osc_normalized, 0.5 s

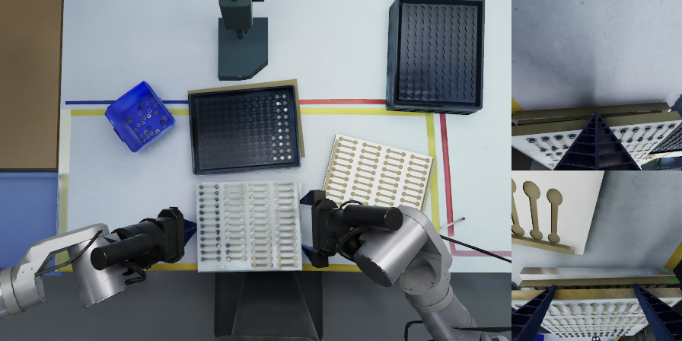R 198 -93 38, -2 32 -95, -100 -3 1, 103. L 190 176 27, 8 -34 -94, 100 4 7, 0. Camera 300 5 765, 4 3 -100, 0 -100 -3

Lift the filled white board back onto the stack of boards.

[-0.002, -0.187, 0.029, -0.001, -0.006, -0.005, -1.00, -0.006, -0.174, 0.075, -0.004, 0.005, -0.002, 1.00]
